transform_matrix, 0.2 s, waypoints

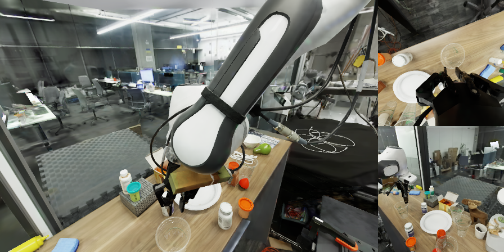R 520 195 151, 5 19 -98, 35 92 20, 27. Camera 267 383 541, 64 -66 -40, -73 -68 -5
matrix: -0.935 0.351 0.051 0.520 0.354 0.915 0.193 0.195 0.021 0.199 -0.980 0.151; gripper: 0.027

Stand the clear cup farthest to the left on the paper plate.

matrix: -0.936 0.346 0.069 0.481 0.353 0.916 0.189 0.180 0.002 0.201 -0.980 0.141
